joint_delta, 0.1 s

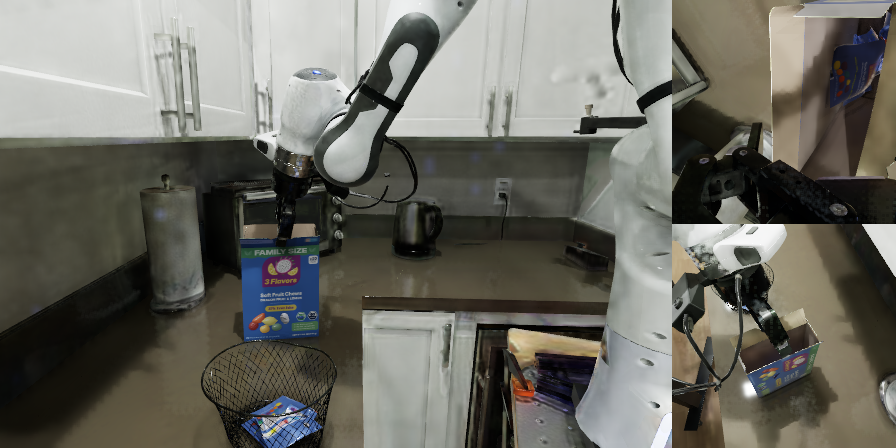R joints 5 12 -22 -131 -32 169 -17, 613 -176 244, 38 -31 -87, -44 77 -47, 88. Camera 204 519 447, 36 -90 -23, -93 -37 0

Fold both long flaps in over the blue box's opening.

R496513501507511505490499
